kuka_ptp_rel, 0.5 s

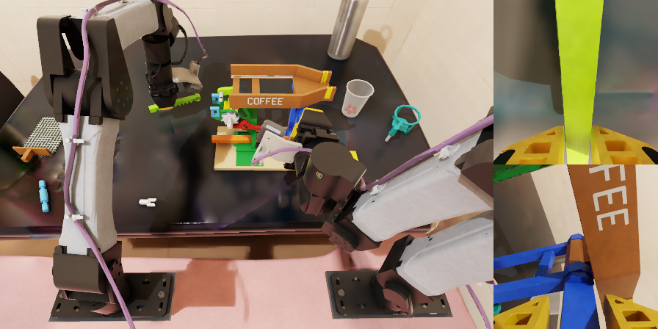R joints 49 85 9 75 49 -76, 290 -106 163, 100 0 -1, 1 -23 97, 34. L joints -5 140 125 -76 -7 64, 466 226 49, -2 13 -99, -94 -35 -3, 14. Camera -81 11 547, 57 -1 -82, -1 -100 0

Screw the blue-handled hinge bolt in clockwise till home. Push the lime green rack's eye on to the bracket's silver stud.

R: PTP_REL {A1 0.92, A2 -0.54, A3 -0.67, A4 0.03, A5 1.33, A6 1.01}
R: GRIP(34.3)
L: GRIP(0.0)
